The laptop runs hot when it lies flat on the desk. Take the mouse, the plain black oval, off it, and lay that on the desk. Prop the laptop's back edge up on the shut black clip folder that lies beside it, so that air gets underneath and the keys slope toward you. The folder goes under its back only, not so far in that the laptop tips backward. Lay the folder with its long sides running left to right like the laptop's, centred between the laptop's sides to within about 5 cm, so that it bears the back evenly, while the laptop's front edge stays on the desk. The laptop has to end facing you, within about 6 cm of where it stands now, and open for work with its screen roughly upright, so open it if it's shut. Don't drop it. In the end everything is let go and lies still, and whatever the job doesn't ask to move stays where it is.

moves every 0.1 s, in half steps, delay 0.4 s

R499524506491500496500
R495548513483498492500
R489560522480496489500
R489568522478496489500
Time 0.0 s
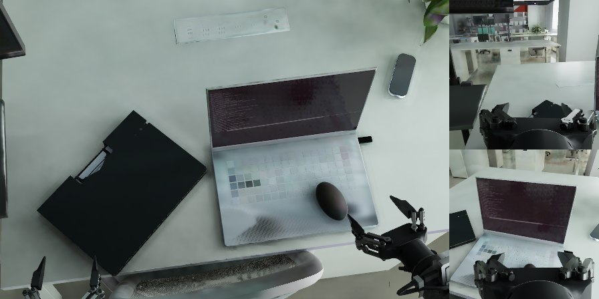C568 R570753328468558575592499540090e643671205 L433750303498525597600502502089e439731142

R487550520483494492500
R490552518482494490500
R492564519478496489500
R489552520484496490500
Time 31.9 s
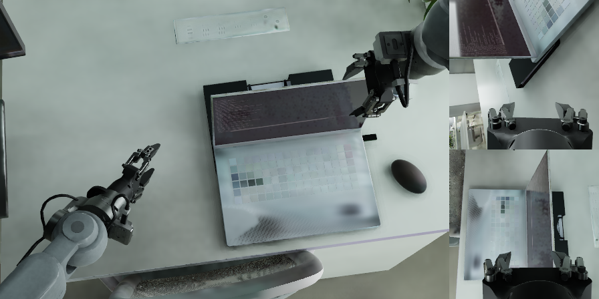C568 R560731372472595515486480597070e605626278 L466783363539554574475584452071e393719235

hold
hold
hold
hold
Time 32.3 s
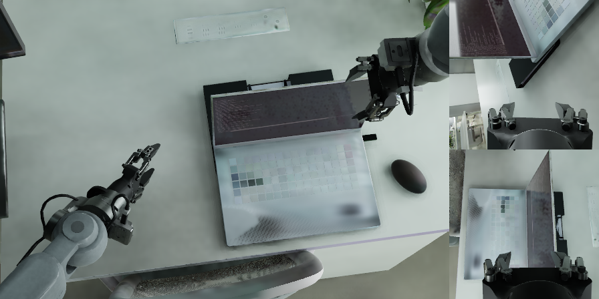C568 R560731371472595517486479597070e607626275 L466783363539554574475584452071e393719235

hold
hold
hold
hold
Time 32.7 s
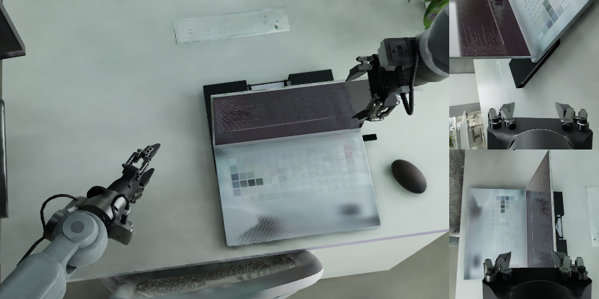C568 R560731371472594517486479597070e607626275 L466783363539554574475584452071e393719235

hold
hold
hold
hold
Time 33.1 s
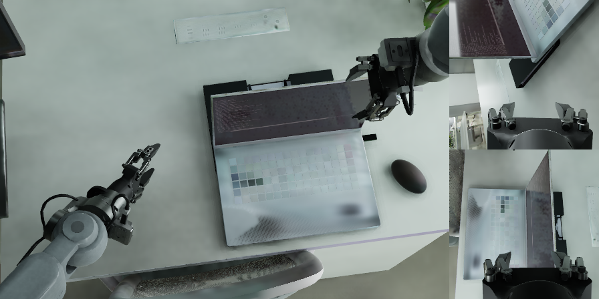C568 R560730371472594517486479597070e607626275 L466783363539554574475584452071e393719235

done
